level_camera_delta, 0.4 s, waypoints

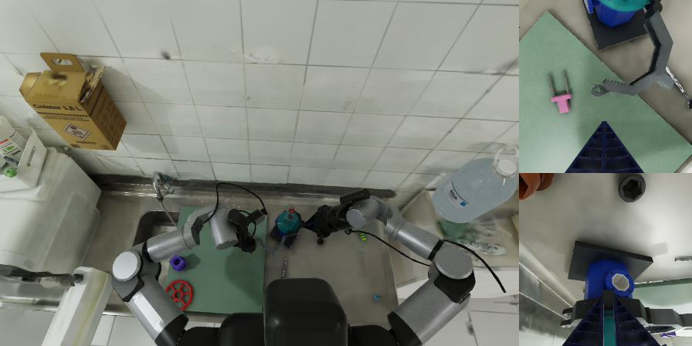R 170 1075 353, -48 87 11, -22 0 -98, 12. L -52 1040 281, 28 95 11, 64 -10 -76, 0. Camera 1170, -1 88 48, 100 1 0

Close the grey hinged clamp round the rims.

R497500501501500501488 L519495487502505502500
